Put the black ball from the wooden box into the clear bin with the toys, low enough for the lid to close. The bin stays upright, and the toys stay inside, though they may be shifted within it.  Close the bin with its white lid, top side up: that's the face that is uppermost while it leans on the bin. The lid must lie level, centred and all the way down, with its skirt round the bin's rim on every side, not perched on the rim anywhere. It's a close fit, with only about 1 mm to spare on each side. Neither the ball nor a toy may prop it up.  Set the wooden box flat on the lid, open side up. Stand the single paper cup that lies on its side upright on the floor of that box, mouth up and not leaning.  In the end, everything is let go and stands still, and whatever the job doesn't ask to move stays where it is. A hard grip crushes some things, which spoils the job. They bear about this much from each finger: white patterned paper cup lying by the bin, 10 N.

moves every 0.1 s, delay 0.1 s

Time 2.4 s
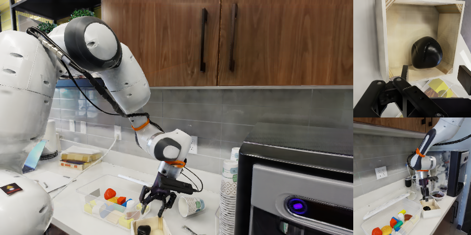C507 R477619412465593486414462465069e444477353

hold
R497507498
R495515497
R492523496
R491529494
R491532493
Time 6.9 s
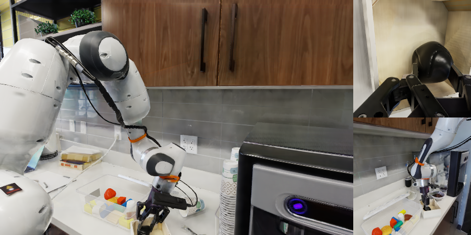C507 R472631410465593487414462465044e446480358

R515406503502513491490
R497400520502520486490
R479403532502524482490
R454426544501526480490
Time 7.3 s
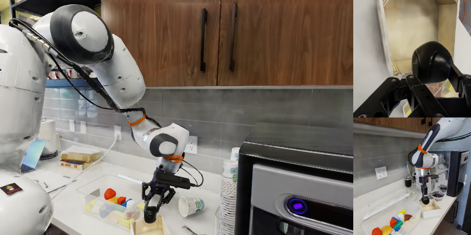C507 R476607418473596496406473478043e438473345

R437449550500527480490
R429478549499525481490
R430499545499523483490
R441511536499518486490
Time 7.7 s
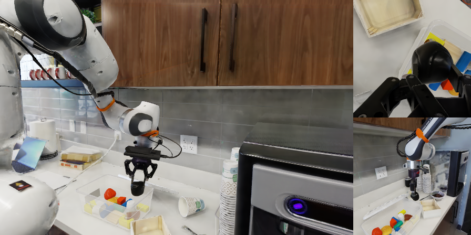C507 R454597434490599500401490501043e429469338

R452516530499514489490
R469515522499510492490
R481511518499508494490
R494504514500506495490
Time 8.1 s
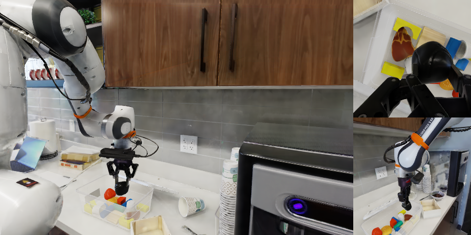C507 R439603440496600500401496510043e427470343

R501498512500504496490
R505494509500503496490
R506493508500503497490
R505493507500503497490
